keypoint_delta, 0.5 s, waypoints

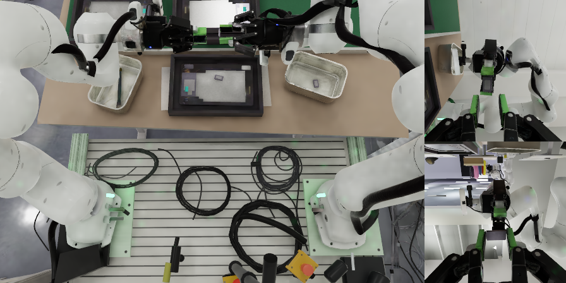R 32 774 569, -100 5 0, 0 4 -100, 28. L -27 770 561, 100 3 1, 3 -100 1, 27. Camera 973, 0 95 31, 100 0 0

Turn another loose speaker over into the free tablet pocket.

R512482519528606460537615519 L418468480485632487443610484
